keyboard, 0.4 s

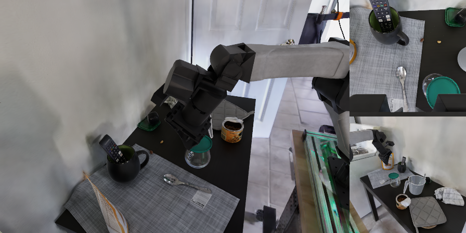R 31 371 401, -41 86 30, 47 -8 88, 19. Camera 558, -2 57 82, 100 3 0

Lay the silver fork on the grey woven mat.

> d6 r3 w45 i1 e1 j3
